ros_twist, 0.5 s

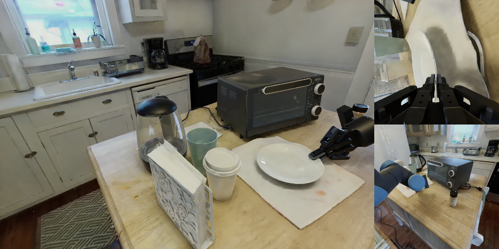R 417 -80 45, 48 71 -52, -29 -43 -86, 4. Camera 310 470 400, 71 -53 -47, -63 -78 -6

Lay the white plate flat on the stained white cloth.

twist: {linear: {x: 0.000, y: 0.000, z: -0.011}, angular: {x: 0.00, y: 0.00, z: 0.00}}
gripper: {position: 0.000}
